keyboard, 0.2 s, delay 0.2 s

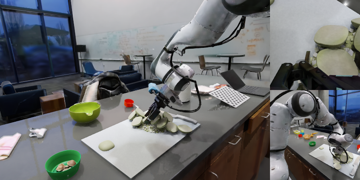R 42 377 793, -64 77 4, 9 3 100, 81. Camera 429, -1 26 97, 100 4 0

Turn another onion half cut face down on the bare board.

> f1 x34
